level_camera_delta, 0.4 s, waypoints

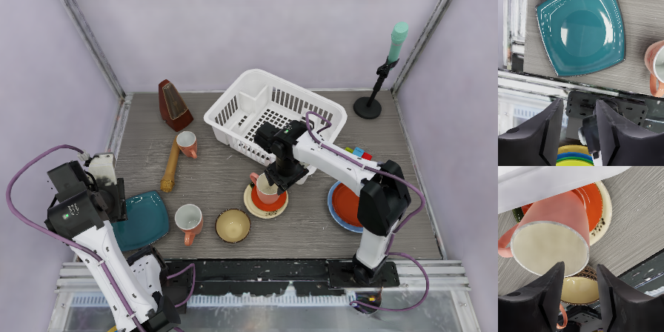R 69 829 403, 8 99 9, 61 3 -79, 35. L -351 710 280, -17 84 52, 98 9 16, 34. Camera 966, -2 87 50, 100 2 0

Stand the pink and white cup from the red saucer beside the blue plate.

R498535501502500501501 L500500499500500500501
